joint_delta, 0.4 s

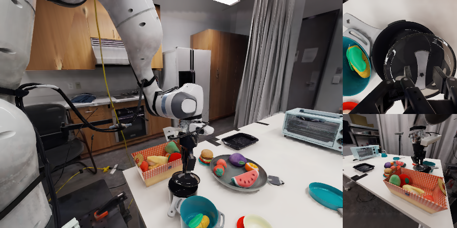R joints 20 18 -16 -137 1 143 36, 444 13 105, -20 -9 -98, 51 84 -18, 34. Camera 114 -322 486, 60 75 -28, 78 -63 -3

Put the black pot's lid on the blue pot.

R501501499504500492505466
